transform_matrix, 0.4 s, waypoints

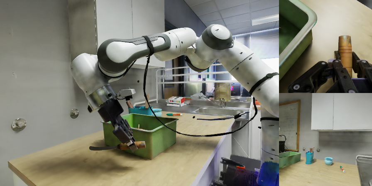R 404 377 82, -46 -25 -85, -54 84 4, 24. Camera 75 786 292, 59 -81 -6, -81 -59 -4
matrix: -0.708 -0.540 -0.456 0.404 -0.480 0.841 -0.250 0.377 0.518 0.042 -0.854 0.082; gripper: 0.024

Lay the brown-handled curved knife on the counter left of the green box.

matrix: -0.731 -0.518 -0.444 0.402 -0.446 0.855 -0.264 0.377 0.516 0.005 -0.856 0.037; gripper: 0.000
